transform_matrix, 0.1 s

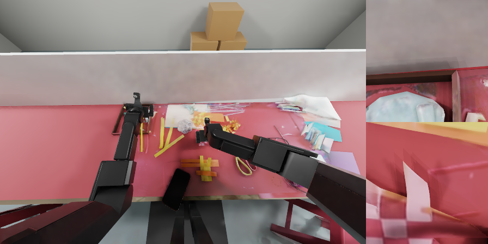R 427 -117 13, 4 0 -100, 2 -100 0, 88. L 614 271 113, 85 8 -51, 1 -99 -14, 99. Base. Camera 217 26 617, 49 0 -87, -1 -100 0
right matrix: 0.999 0.018 0.043 0.427 0.018 -1.000 -0.004 -0.117 0.043 0.004 -0.999 0.013; gripper: 0.088
left matrix: 0.520 0.006 0.854 0.614 -0.114 -0.991 0.077 0.271 0.847 -0.137 -0.514 0.113; gripper: 0.099
base: 0.000 0.000 0.000

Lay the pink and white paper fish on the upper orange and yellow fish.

right matrix: 1.000 0.010 0.010 0.420 0.010 -1.000 -0.005 -0.115 0.010 0.005 -1.000 0.017; gripper: 0.083
left matrix: 0.522 0.006 0.853 0.614 -0.114 -0.991 0.077 0.271 0.846 -0.137 -0.516 0.113
